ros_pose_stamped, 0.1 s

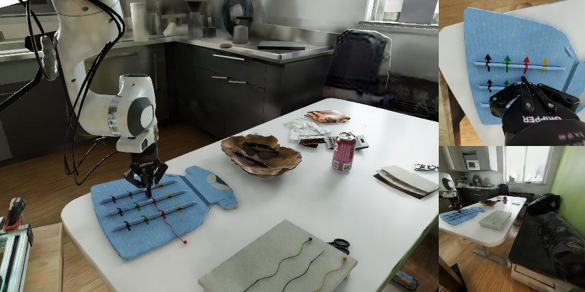R 375 329 23, 0 0 -100, 98 22 0, 1. Camera 277 -510 572, 32 84 -44, 93 -36 0
pose: {position: {x: 0.3753, y: 0.3288, z: 0.0229}, orientation: {x: -0.625, y: -0.781, z: 0.002, w: 0.000}}
gripper: {position: 0.0007}

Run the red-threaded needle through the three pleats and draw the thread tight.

pose: {position: {x: 0.3740, y: 0.3099, z: 0.0250}, orientation: {x: -0.619, y: -0.786, z: 0.000, w: 0.001}}
gripper: {position: 0.0002}
